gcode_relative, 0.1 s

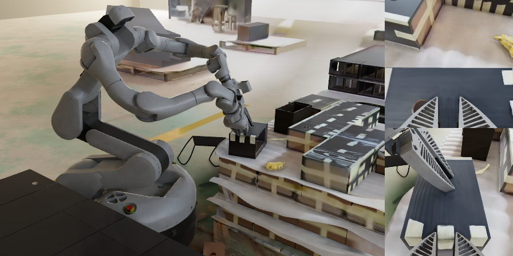R 527 175 125, 5 70 -71, 100 -6 0, 21. L 533 296 128, 51 -3 -86, -5 -100 0, 25. Camera 970 -1732 861, -32 88 -34, 94 34 0

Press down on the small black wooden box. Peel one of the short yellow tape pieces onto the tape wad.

T1 G91 G1 X0.1 Y-7.3 Z7.8 A0.0 B0.0 C0.0 S7.3
T2 G91 G1 X-0.3 Y0.4 Z0.0 A0.0 B0.0 C0.0 S26.4
